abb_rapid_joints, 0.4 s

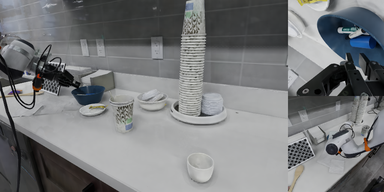R joints 41 36 -5 -96 -69 122 78, 672 290 100, 64 -53 -56, 15 80 -59, 19. Camera 138 -575 349, 74 59 -33, 60 -79 -5
MoveAbsJ [41.3,36.5,-5.2,-96.2,-68.7,122.5,78.2], vmax, fine, tool0;
g_MoveTo 19.0;

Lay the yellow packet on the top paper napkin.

MoveAbsJ [41.3,32.6,-4.3,-98.6,-63.3,121.6,80.9], vmax, fine, tool0;
g_MoveTo 35.0;
